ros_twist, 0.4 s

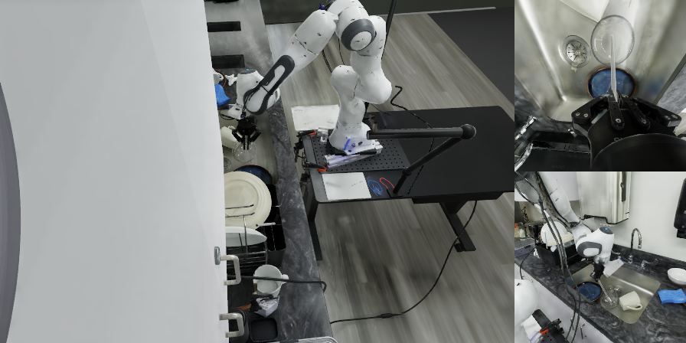R 487 83 26, 6 27 -96, -100 0 -6, 10. Camera 498 1080 1069, -4 -63 -78, -100 6 0

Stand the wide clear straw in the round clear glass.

twist: {linear: {x: 0.000, y: 0.000, z: 0.000}, angular: {x: 0.00, y: -0.01, z: 0.00}}
gripper: {position: 0.000}
